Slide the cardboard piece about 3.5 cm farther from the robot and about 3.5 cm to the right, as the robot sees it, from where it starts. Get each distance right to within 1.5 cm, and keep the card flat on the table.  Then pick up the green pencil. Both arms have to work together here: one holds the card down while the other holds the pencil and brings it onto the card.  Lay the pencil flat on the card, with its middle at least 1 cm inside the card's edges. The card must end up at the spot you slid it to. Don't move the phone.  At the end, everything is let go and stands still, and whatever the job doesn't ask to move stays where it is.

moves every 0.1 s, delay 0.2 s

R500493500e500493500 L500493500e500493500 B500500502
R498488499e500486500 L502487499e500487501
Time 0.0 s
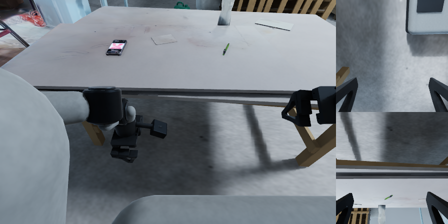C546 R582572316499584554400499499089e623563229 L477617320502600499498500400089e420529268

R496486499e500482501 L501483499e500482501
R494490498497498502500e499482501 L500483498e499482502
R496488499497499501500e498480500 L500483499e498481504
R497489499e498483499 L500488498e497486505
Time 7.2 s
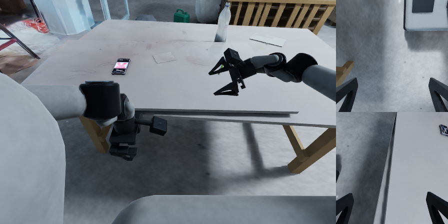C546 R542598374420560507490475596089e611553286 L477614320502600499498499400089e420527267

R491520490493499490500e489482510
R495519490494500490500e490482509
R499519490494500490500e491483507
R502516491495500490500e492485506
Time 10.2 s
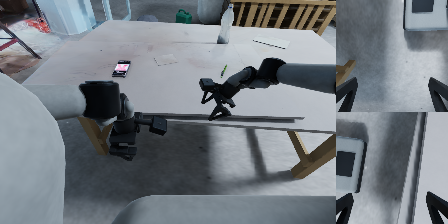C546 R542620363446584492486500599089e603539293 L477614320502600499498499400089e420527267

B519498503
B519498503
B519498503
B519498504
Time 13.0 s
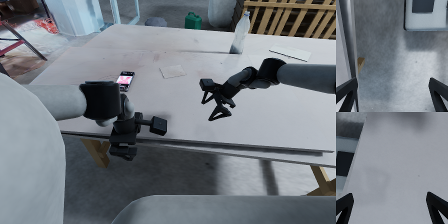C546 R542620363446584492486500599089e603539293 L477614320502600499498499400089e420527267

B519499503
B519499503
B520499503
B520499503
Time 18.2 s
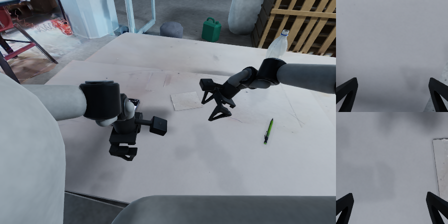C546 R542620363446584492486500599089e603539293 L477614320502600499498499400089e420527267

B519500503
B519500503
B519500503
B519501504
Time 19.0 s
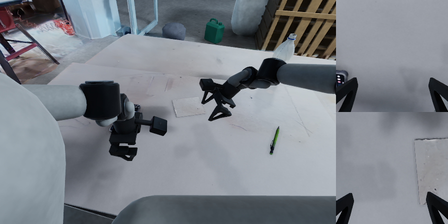C546 R542620363446584492486500599089e603539293 L477614320502600499498499400089e420527267

B520500503
B520500503
B520500503
B519500504
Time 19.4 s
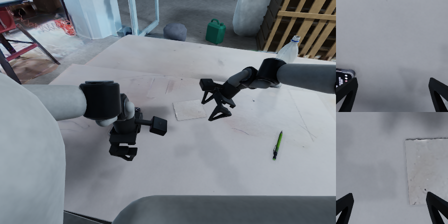C546 R542620363446584492486500599089e603539293 L477614320502600499498499400089e420527267

B519500504
B519500503
B519501503
B519501503
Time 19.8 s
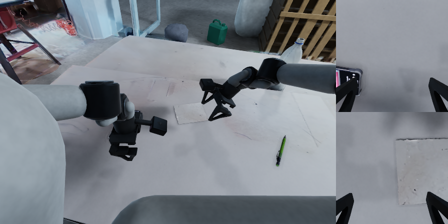C546 R542620363446584492486500599089e603539293 L477614320502600499498499400089e420527267

B519501503
B520500503
B520500503
B520500503
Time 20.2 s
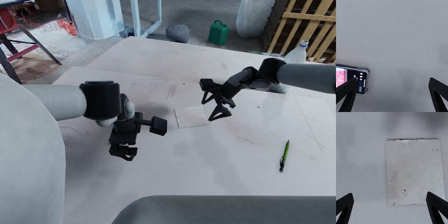C546 R542620363446584492486500599089e603539293 L477614320502600499498499400089e420527267

B520500503
B519500504
B519500504
B519500503
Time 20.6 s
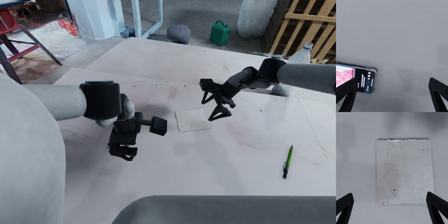C546 R542620363446584492486500599089e603539293 L477614320502600499498499400089e420527267

B519500503
B519500503
B519501503
B514501502
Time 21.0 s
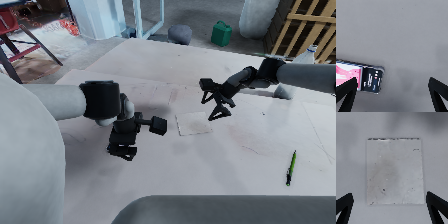C546 R542620363446584492486500599089e603539292 L477614320502600499498499400089e420527267

B510501501
B505501501
hold
hold
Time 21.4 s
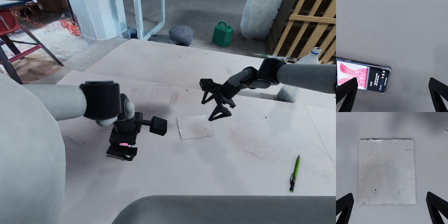C546 R542620363446584492486500599089e603539292 L477614320502600499498499400089e420527267

hold
hold
R491505496500499500476 L505499507502505498485
R483511491500499500476 L509498515505510496485
R475519486499499500460 L512498522507513495468
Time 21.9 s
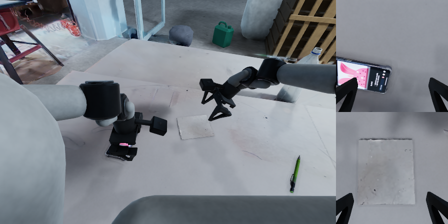C546 R541620363446584493486499599079e603539293 L478614320503600500495500400082e420527267

R471522482499499500467 L512499524508514494477
R480517486499500500478 L508499518506510496488e504493504
R487518490499499499486 L508499515505508496479e505492505
R492520495500500499490 L509496517505509496479
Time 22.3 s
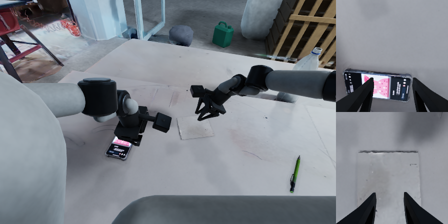C546 R531626358445583492485500599029e601542294 L482614328511599508478510403048e420528268

R492522494500500499494 L510495518506510496488
R495520493 L506497513504507498500
R500515496 L506498511503506498481
R502511499 L506499510503506497481
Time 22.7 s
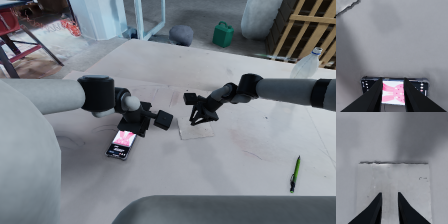C546 R527632356445583492485499599019e599546296 L485613334517598512468517407026e421527269

R503510499 L505499509503505498491
R502509498 L503500508503504498505
R502507499 L504499507503504498500
R501506499 L502499506502503499500e503496503
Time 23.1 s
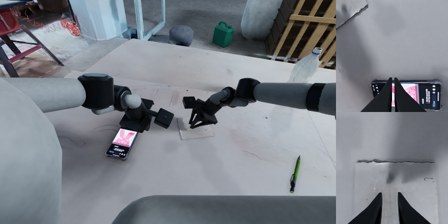C546 R528635356446584492485500599019e598547296 L488613337521597513462521410003e422528270

R501506499 L503498506502503499500e503496503
R500506499 L503497506502503499500
R500506499 L504497505502503498500
R501504499 L502497505
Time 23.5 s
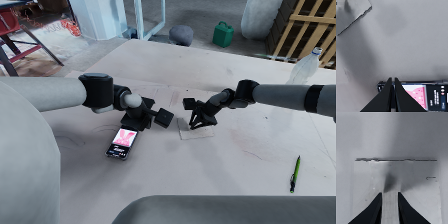C546 R528636356446584492486500599019e598548296 L488614338522596515459523412003e422528271

R501503499 L501497503
R501502500 L501499501
R501502500
R502502500
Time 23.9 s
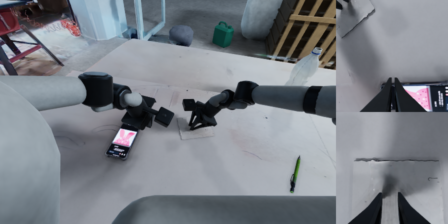C546 R528637356446584492485500599019e598549296 L489613339524596515457524413003e422528272

hold
hold
hold
hold
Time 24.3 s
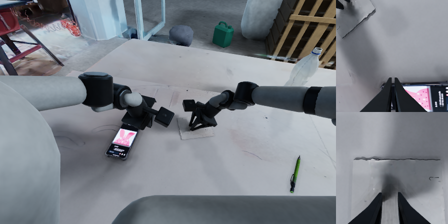C546 R528637356446584492485500599019e598549296 L489613339524596515457525413003e422528272

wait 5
R500501500
R500504500
R500503500
R501503499
R501503499
R501503499
R501503499
R501503499
R501502499
R501502499
R500502499
R501502499
R500502499
R500502499
R501502499
R504502501 L506498511503507498496
R507502502 L513498522507513495500
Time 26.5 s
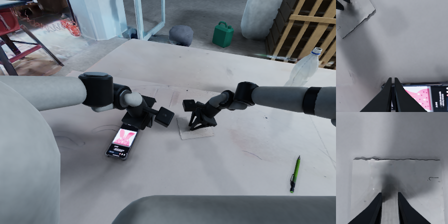C546 R528637356446584492485499599019e598549296 L489613339524596516457525413003e422529272

R515503505 L516499527509516493500
R521504507 L517501524508517493500
R525504509 L516501525508517494500
R527504508 L517500525508517493500
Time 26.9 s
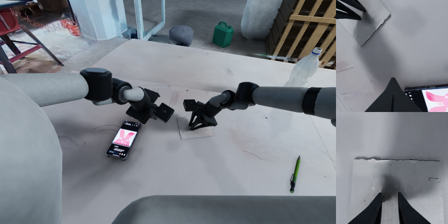C546 R529637358444583492483498599019e598550296 L495613349536591520443538427000e424533276

R528504507 L518500524508517493500
R529504507 L518501524507516493500
R527504506498501498500 L517500522507515494500
R524504504 L516500518506513495500
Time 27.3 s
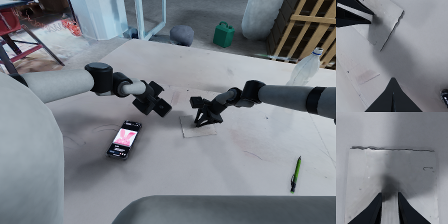C546 R536637362444583492483498599019e598550296 L500612360549585520432551448000e427540283

R520503503 L513500514505511496500
R514503501 L508501508503506497500
R513503500 L506500506502505498500
R513503500 L505500507502505498500
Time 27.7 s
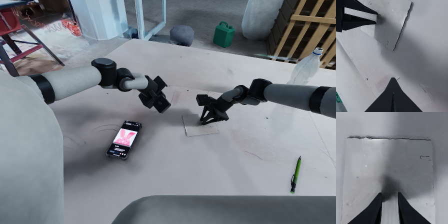C546 R541637364445583492484499599019e599550296 L505612367557580519429559462000e432546289

R514503501 L506499509503505498500
R514503500 L506500506502505498500
R512503500 L505501504501504499500
R511503499 L503500504501503499500
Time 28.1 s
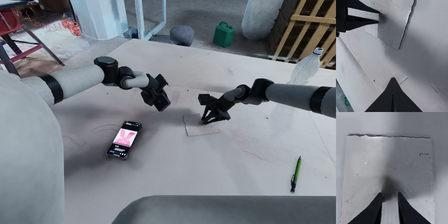C546 R542637365445583492484499599019e599550296 L506612369560578517428562468000e434548292

R511503499 L504499504502503499500
R511503500 L503499504502502499500
R512503499 L503500504501503499500
R510503498 L502500502
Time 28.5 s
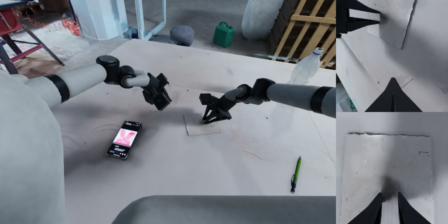C546 R544637365445583492484499599019e599551296 L508612371562577516428563472000e437550294

R508503498
R508502499
R508502499
R507502498
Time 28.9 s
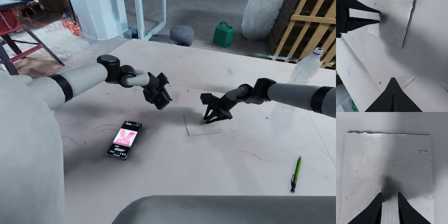C546 R545637366445583492484499599019e599551296 L508612372562577515428564474000e438551295

R506502498
R505502498
R504502498
R504502498
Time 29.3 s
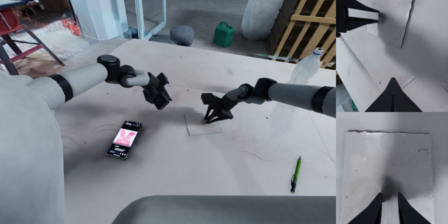C546 R546637366445583492484499599019e600550295 L508612372562577515428564474000e438551295

R503502498
R503502498
R503502498
R503502498
R503501498
R503502498
R503502498
R503502498
R502502498
R502502498
R501492500 L505503500
R499482501 L510506500
R507474493501498498500 L514509499
R511468487503496499500 L515510499
R508468490503496500500 L512509499
R512475489504494499500 L511508499
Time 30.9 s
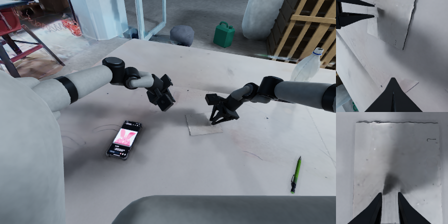C546 R551635362449586490484502599019e602546293 L512615372563577515428564475000e440553296

R512480483505491498500 L510508499
R516483479505489497500 L510510499
R510485489504492498500 L507507499
R510487490505493498506 L507507500
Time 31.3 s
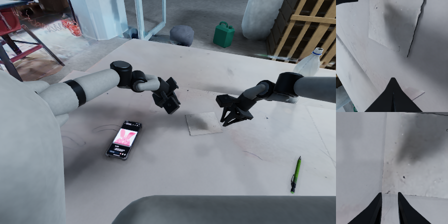C546 R562629353456589489474500597019e609538287 L517618372563576515428564475000e442555297

R511490484505490498506 L507508500
R516492479505488497500 L510509500
R511491489505493498500 L507507499
R509490489505493498500 L507507500
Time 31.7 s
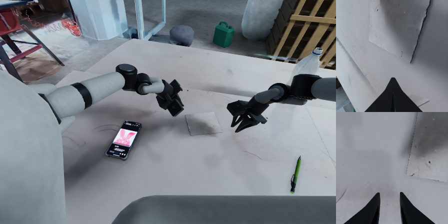C546 R572629346463592487464498593024e613533281 L521620372563576515428564475000e444557298

R509491485505490498500 L508508500
R515492481505488497500 L511510499
R511492489504493498500 L507507499
R509491489505493498505 L506508500
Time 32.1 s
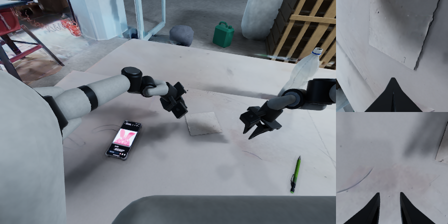C546 R581629338471595488454498589024e615529275 L525623372563576515428564475000e446559299

R510492486506490498505 L506509501
R515493481505488497500 L509511500
R510493489504492498500 L507507500
R507491490504492499500 L505508500
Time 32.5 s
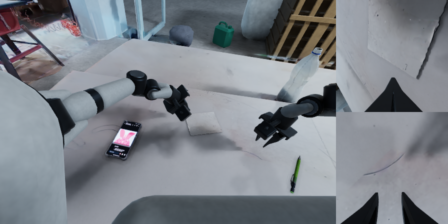C546 R591629330480597489445498584028e617525270 L528626371563576515428564475000e449561299

R510492486505490498500 L504511500
R516494481505489497500 L504514500
R510494488504493499500 L503510500
R508493490504492499505 L502507501
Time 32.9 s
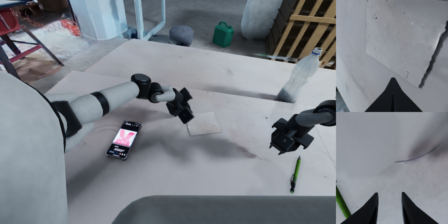C546 R599629324486599491438498578028e618522265 L530629371563576515428564475000e451563300

R510493487505490498505 L500507501
R513494483505490498500 L499509501
R510494489504493499500 L499507501
R503497495503493499500 L499506501
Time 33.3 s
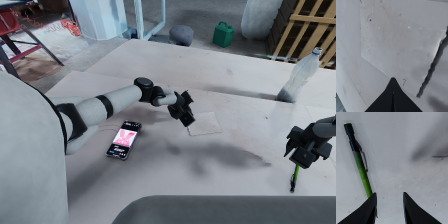C546 R608629317493600494430500571032e619519259 L531633371563577515427564475000e452565300

R498501497503493500500 L500506501
R495503496503493501500 L499507501
R496502498503494501500 L499506500
R495501499502495501500 L499504501
